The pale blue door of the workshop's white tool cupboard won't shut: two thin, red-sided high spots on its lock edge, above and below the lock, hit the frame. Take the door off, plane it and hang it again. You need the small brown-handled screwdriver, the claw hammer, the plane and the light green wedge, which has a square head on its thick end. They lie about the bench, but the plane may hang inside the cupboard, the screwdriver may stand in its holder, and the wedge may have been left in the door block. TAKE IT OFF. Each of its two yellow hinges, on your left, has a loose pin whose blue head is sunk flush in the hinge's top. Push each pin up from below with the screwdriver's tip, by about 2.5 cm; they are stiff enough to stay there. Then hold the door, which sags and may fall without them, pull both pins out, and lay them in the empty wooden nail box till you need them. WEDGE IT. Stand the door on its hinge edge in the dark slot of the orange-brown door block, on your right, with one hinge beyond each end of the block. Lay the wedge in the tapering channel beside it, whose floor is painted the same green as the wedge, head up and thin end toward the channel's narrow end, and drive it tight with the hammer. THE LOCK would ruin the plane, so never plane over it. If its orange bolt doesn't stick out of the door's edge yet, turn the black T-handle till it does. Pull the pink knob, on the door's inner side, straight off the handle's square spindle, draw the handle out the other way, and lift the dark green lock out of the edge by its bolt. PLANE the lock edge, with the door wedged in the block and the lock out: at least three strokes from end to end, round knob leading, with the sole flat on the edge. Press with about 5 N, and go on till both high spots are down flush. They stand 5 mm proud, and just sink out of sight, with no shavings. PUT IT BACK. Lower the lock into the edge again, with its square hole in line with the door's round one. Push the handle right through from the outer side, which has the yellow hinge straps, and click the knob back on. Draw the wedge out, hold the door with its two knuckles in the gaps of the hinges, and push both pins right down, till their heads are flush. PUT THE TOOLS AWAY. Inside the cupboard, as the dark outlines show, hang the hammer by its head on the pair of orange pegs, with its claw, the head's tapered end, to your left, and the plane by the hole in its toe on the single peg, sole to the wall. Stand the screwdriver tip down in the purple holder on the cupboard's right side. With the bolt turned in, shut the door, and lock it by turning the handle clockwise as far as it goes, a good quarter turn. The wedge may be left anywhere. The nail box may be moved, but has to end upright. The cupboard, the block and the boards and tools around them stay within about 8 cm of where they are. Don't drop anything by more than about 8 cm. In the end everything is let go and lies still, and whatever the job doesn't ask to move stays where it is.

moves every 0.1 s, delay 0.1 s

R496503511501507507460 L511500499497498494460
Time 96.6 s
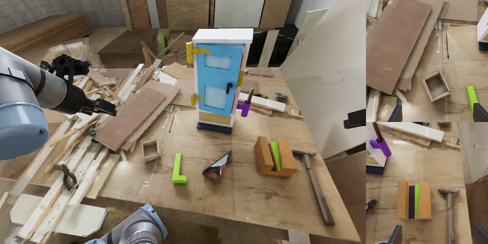C548 R603585310507588547599501483088 L425585341508587548599500484087

R493507522502515514460 L521499497494495487460
R486514544504529527460 L542498494488491475460
R480520563505542538490 L560497492483487464490
R475525577504551546464 L573496490478484456469
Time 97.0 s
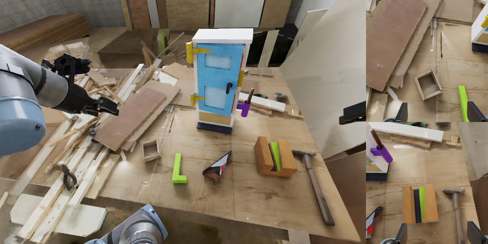C548 R602586315503588548595512473069 L430585340515588545599489488068

R473527585503556552479 L582496489476483452484
R471529589499559555493 L586495489474482449500
R471529591496559558493 L587494489474481448500
R470530592492559559500 L588493489473481448500
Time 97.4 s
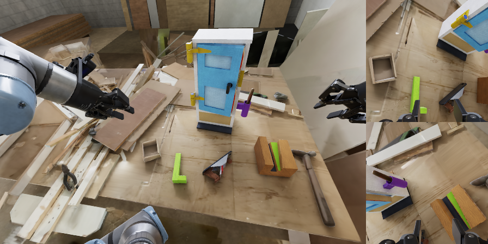C548 R595592335490585552562547437042 L449585338544584533587452506045

R470529593489558560500 L588492489473481447500
R470529593485556560500 L577494491476483453500
R470529593481555560500 L566494492479485460500
R471529592476554560500 L545496495485490472500
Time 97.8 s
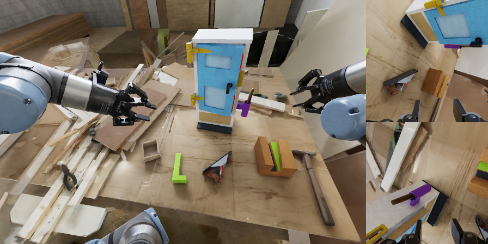C548 R588599357474580554498556417041 L469583336572565526557424530045

R471529592473552560500 L528497497491493482500
R474526581474545553500 L515498498495496490500
R478523570477538546500 L508499499498498495500
R485516549484526532500 L504500499
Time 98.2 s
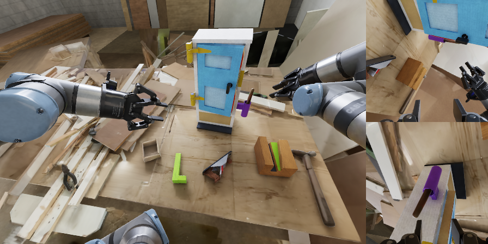C548 R580605378459575553442524422041 L478582335581553526540418541045

R491510531490517520500 L502500499
R495506517494509511500
R498503509497505505500
R499502504499502502500
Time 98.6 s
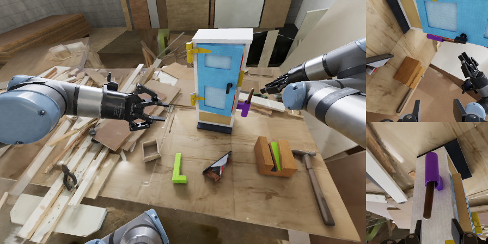C548 R577609387453571552427502432041 L479582334582552526538418542045

R500501502
hold
hold
hold
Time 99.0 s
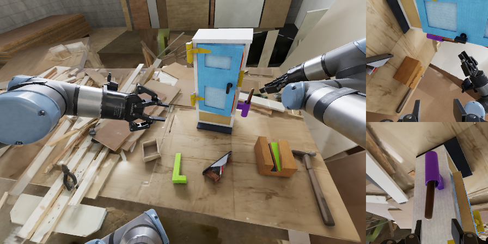C548 R577609388453571553426500433041 L479582334582552526538418542045

hold
R498507507497500503500
R495513515495500505500
R489524524493500507500
R485532531492500508500
R481534530494500506500
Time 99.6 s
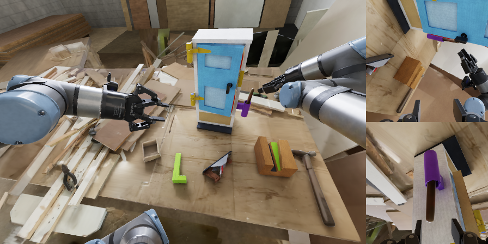C548 R576612391450571550426496433041 L479582334581552526539418542045

R479534528496500504500
R480529522498500502500
R482524518
R488517512
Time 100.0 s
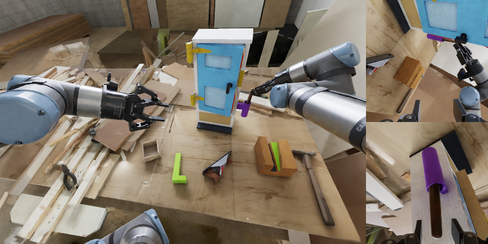C548 R572620398447571547426490433041 L479582334581552526539418542045

R492510507
R496506504500500500460
R498503502500500500460
R499501501500500500460
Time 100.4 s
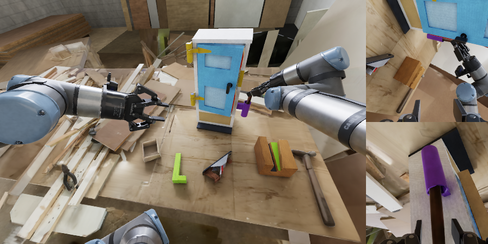C548 R569623400447571547426490433041 L479582334581552526539418542045

hold
R499500500500500500471
R499500500500500500484
R500500500500500500484
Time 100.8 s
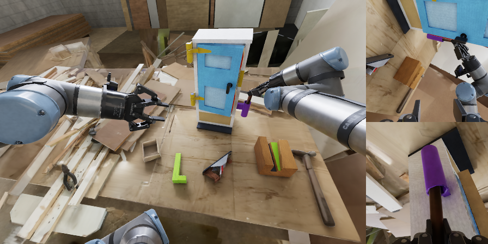C548 R569623400447571547426490433017 L479582334582552526539418542045

R500500500500500500484
R500493500
R500485500
R500471500
R500457500
R500447499
R500442499
